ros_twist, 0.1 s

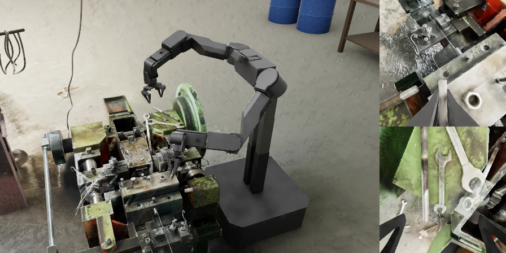R 504 -285 124, -8 15 -99, 86 52 0, 99. L 574 349 66, 33 56 -76, 85 -52 -1, 10. Camera 871 1506 1155, -26 -78 -56, -95 32 0

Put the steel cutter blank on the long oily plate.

right_twist: {linear: {x: 0.000, y: 0.000, z: 0.000}, angular: {x: 0.00, y: 0.00, z: 0.00}}
right_gripper: {position: 0.100}
left_twist: {linear: {x: 0.000, y: 0.000, z: 0.000}, angular: {x: 0.00, y: 0.00, z: 0.00}}
left_gripper: {position: 0.000}
